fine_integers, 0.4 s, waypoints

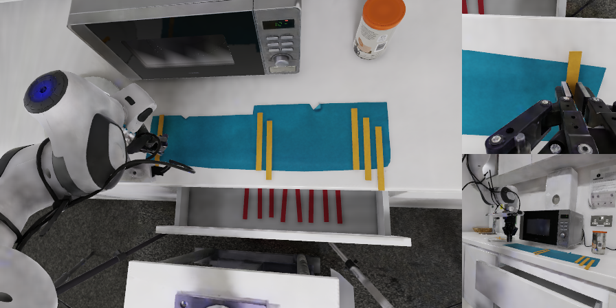R 444 128 38, -1 -2 -100, -4 100 -2, 12. Camera 293 -198 714, 20 21 -96, 5 -98 -20
44426,12815,3752,624,-31260,380,1172

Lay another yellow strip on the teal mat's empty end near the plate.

43282,11333,2041,106,-31339,-24,0
